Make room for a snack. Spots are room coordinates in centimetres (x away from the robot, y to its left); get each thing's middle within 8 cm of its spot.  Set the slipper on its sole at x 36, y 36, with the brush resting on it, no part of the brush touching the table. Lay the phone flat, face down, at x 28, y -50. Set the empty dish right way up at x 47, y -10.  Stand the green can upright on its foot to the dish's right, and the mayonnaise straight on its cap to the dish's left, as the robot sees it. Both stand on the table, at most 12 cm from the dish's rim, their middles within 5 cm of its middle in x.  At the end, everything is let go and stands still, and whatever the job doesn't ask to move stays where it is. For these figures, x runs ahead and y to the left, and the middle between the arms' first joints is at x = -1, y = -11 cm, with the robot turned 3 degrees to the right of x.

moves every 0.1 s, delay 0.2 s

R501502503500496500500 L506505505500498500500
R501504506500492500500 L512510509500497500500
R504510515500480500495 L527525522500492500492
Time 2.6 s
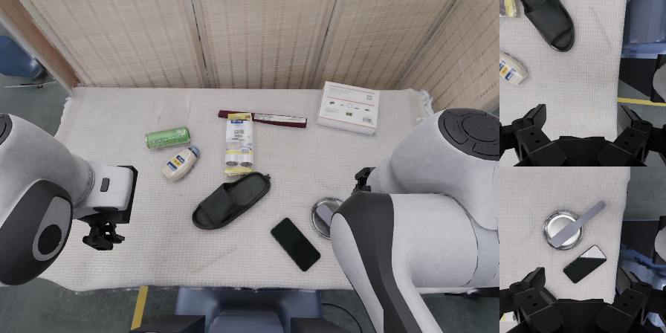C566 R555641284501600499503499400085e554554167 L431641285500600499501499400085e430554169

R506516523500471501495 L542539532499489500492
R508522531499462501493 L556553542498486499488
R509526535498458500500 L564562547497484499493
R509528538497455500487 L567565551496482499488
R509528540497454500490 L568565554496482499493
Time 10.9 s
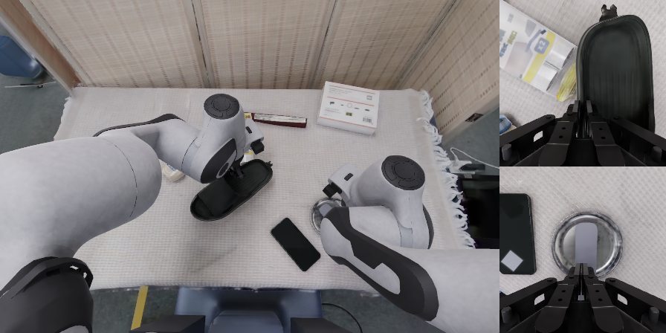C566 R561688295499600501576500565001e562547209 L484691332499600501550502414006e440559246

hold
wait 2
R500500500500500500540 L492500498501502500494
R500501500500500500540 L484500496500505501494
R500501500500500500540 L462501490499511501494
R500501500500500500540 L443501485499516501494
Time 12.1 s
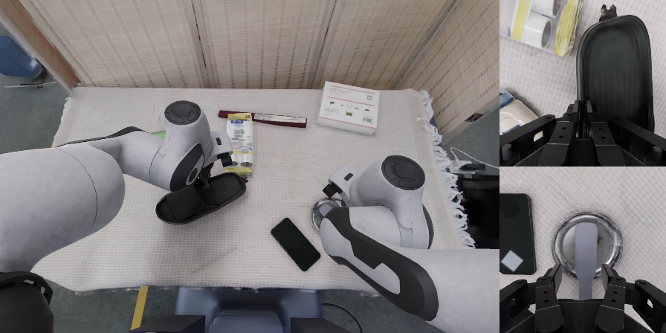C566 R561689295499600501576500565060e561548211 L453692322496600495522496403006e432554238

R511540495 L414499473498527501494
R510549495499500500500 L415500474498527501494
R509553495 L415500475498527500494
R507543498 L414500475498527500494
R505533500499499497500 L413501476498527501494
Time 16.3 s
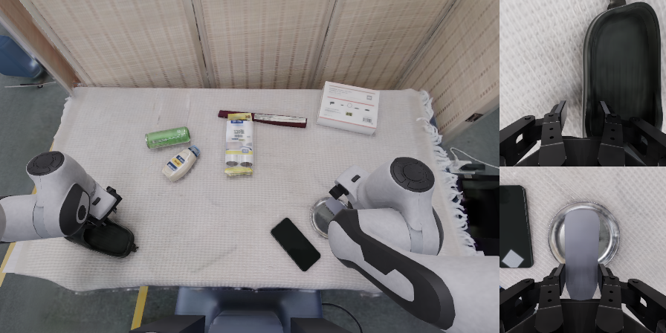C566 R565688294500600500577500563037e564547207 L384708300491599490455486412038e414556239

hold
hold
hold
hold
hold
hold
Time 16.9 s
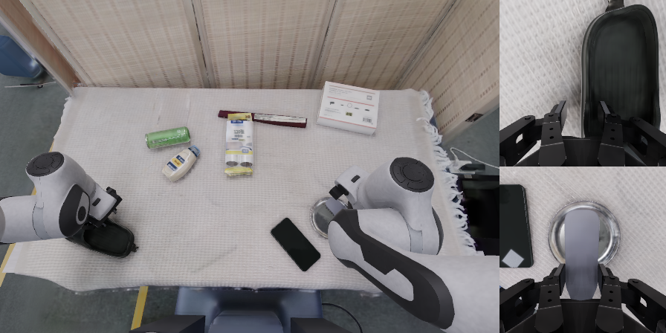C566 R565688293500600500577500563037e564547207 L385708300491599489455486412038e414556238

R500500502
R500499502
R500499502 L500493500
R500499502 L500486500
L500468500
L500451500
L500434499500500499518
L500422499500500499518
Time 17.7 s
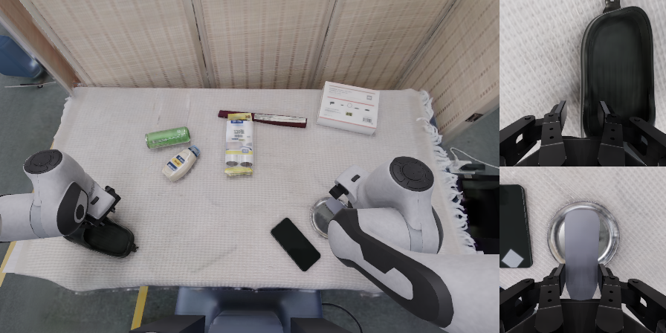C566 R565688294500600500577500563037e564547207 L384700300490599489454485412040e417553231

L501427498501500499540
L502436499501500499534
L504460499501499498526
L504480499500499498517
L505495500499499497508
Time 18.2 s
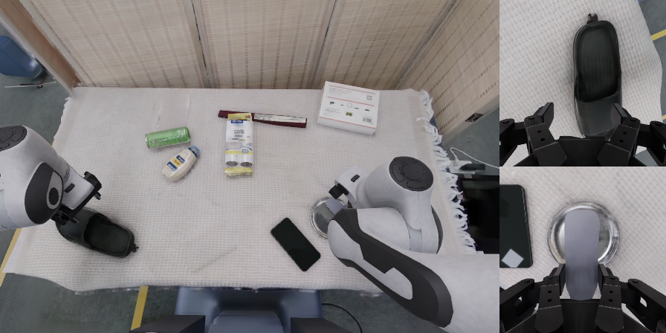C566 R565688294500600500577500563037e564547207 L383678300488599489454485412077e423548217

L505503501499500497500
L505504502499500497500
L504504502
L503504502
L502503502
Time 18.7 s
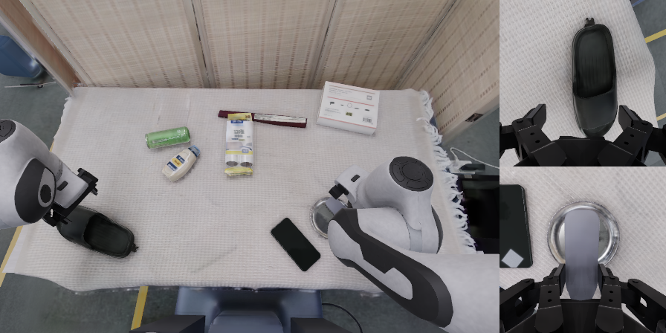C566 R565688294500600500577500563037e564547207 L384676299489599489454486412085e425547214

L500502503
L499500503
L499499503
L499498503
L499499501
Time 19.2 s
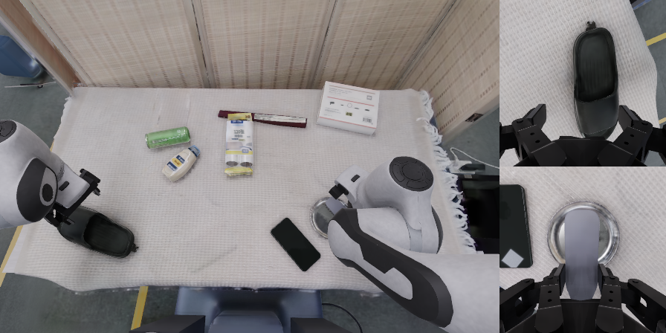C566 R565688294500600500577500563037e564547208 L385677300491599489454486412085e425547215

hold
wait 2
R491500500 L499492502501499500500
R482500499500498500490 L498485505
R457501498500496501490 L495465513502497499500
R436501497500495501490 L493447519503497498500
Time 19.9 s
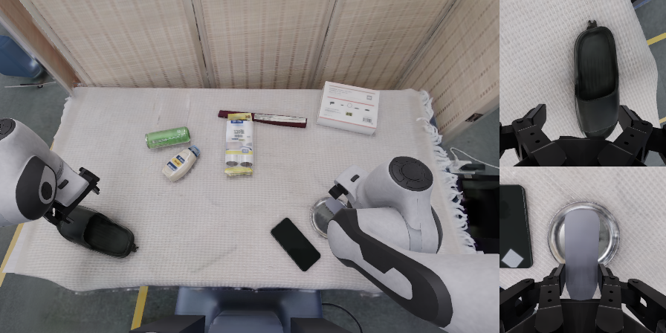C566 R564688294500600500577500564037e563547208 L384676301491599489454486412085e425547214

R416501494500495501490 L490428525505496497500
R404502492500495501490 L489416528506495497500
R401502491500494502490 L487411528506494497500
R402503492500494502490 L486411528506494497500
R405503494500494501490 L486414528505494496500
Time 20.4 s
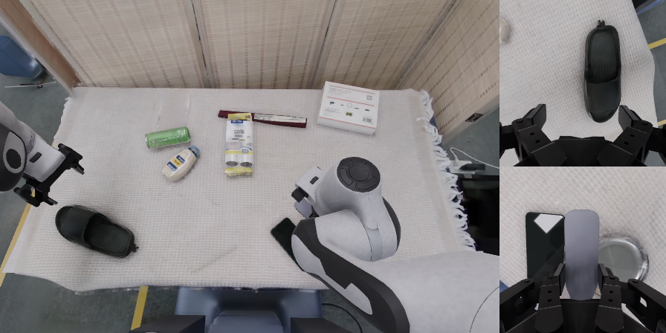C566 R536688292500600500570500572037e558547210 L381653310495600493459492409085e426547211

R406503497500495501490 L486417529505494496500
R405504499500495501490 L487431525504495497500
R404505500500495501490 L488444522503496497500
R404506501500495500490 L491468515501497498500
R404506501499495500490 L493486510
